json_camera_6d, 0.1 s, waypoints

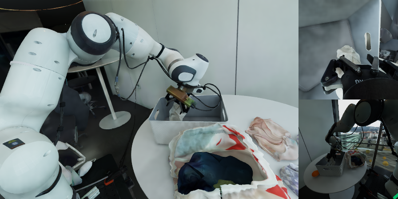R 142 64 865, -27 73 62, -76 -56 33, 87. Camera 556, -20 -90 -40
{"arm": {"position": [0.142, 0.064, 0.865], "rotation": [-0.592, 0.384, -0.709, -0.760, -0.560, 0.331], "gripper": 0.087}}

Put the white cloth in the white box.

{"arm": {"position": [0.138, 0.072, 0.892], "rotation": [-0.470, 0.431, -0.770, -0.764, -0.637, 0.109], "gripper": 0.088}}
